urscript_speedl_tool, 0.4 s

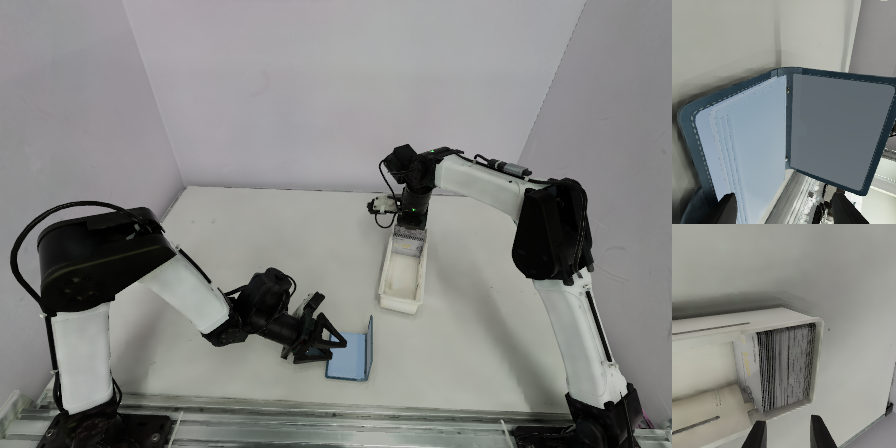R 202 546 654, 11 90 41, 22 -43 88, 23. L 5 624 346, 87 47 -11, 47 -88 -5, 55. Camera 664, 1 65 76, 100 -2 0

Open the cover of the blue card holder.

speedl(in_tool([0.000, 0.000, 0.000, 0.00, 0.00, 0.00]), a=5) # right
rq_move(191) # right
speedl(in_tool([-0.001, 0.001, 0.000, 0.00, 0.00, 0.00]), a=5) # left
rq_move(104) # left
